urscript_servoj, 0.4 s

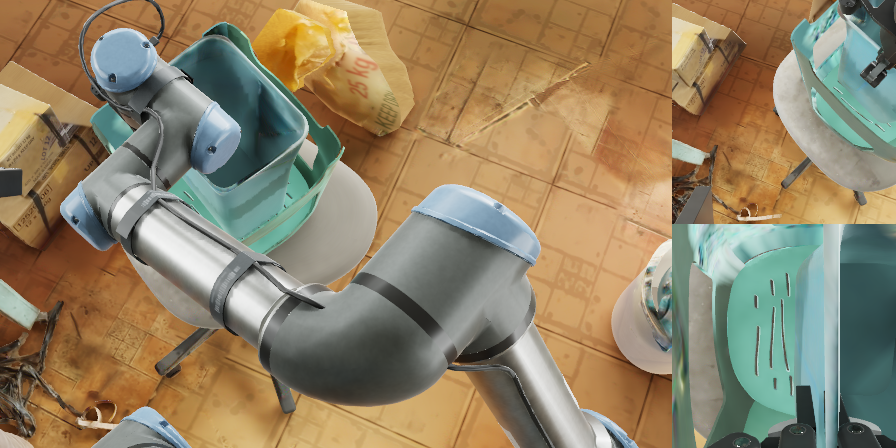R joints -38 -127 -76 -64 85 6, 572 199 911, 11 -1 -99, 70 -71 9, 7. L joints -46 -54 -110 -84 71 41, 377 343 1229, 46 0 -89, -2 -100 -1, 88. Camera 11 -70 2052, 37 2 -93, 4 -100 0
servoj([-0.6612, -2.2136, -1.3271, -1.1137, 1.4837, 0.1111]) # right
rq_move(235) # right
servoj([-0.7966, -0.9499, -1.9267, -1.4732, 1.2401, 0.7178]) # left
rq_move(0) # left

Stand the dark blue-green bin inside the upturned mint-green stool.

servoj([-0.6613, -2.2184, -1.3339, -1.1020, 1.4841, 0.1109]) # right
rq_move(255) # right
